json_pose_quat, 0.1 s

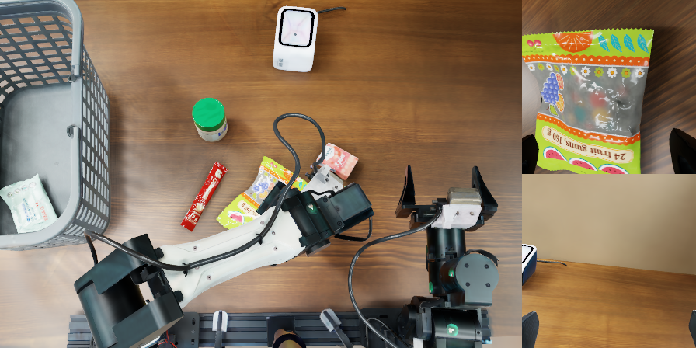R 244 -272 200, 100 -8 1, -8 -98 17, 101. L 213 -24 94, 40 6 -92, -56 -77 -30, 81. Camera 30 29 904, 30 0 -95, -2 -100 -1
{"right": {"position": [0.244, -0.272, 0.200], "rotation": [0.088, 0.705, 0.030, 0.704], "gripper": 0.101}, "left": {"position": [0.213, -0.024, 0.094], "rotation": [0.097, -0.924, 0.323, -0.181], "gripper": 0.081}}

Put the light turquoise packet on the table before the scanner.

{"left": {"position": [0.213, -0.026, 0.096], "rotation": [0.093, -0.924, 0.322, -0.182]}}
